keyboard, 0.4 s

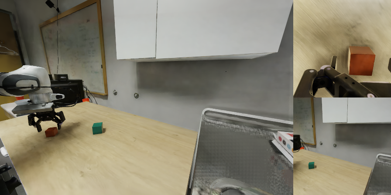R -540 331 518, 0 100 1, -96 0 -30, 88. Camera 365, 0 24 97, 100 -2 0

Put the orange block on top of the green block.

> f3 x43
